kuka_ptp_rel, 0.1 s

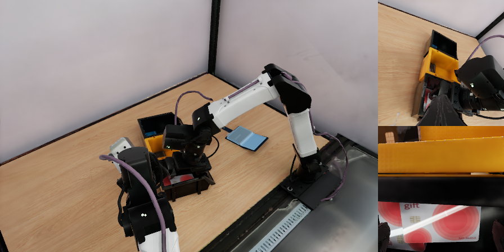R joints 55 113 80 -44 8 75, 261 20 43, 25 9 -96, -35 -92 -18, 93. L joints -18 29 38 -31 13 -31, 214 188 257, 78 -50 -37, -26 -80 54, 0. Camera -245 431 796, 58 -50 -64, -65 -76 0

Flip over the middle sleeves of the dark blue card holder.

R: PTP_REL {A1 -0.02, A2 -1.10, A3 1.61, A4 -2.55, A5 -0.07, A6 -0.02}
R: GRIP(93.2)
L: GRIP(0.3)
